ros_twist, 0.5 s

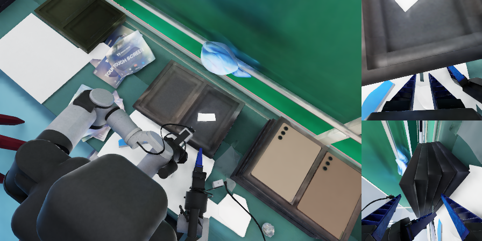R 336 -70 102, 90 43 0, 0 0 -100, 103. L 311 9 68, 46 -8 -89, -16 -99 0, 36. Camera 165 -98 1068, 24 17 -96, 59 -81 0

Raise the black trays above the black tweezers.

right_twist: {linear: {x: 0.012, y: 0.002, z: 0.000}, angular: {x: 0.00, y: 0.00, z: 0.00}}
right_gripper: {position: 0.103}
left_twist: {linear: {x: 0.007, y: 0.003, z: -0.008}, angular: {x: 0.00, y: 0.00, z: 0.00}}
left_gripper: {position: 0.031}
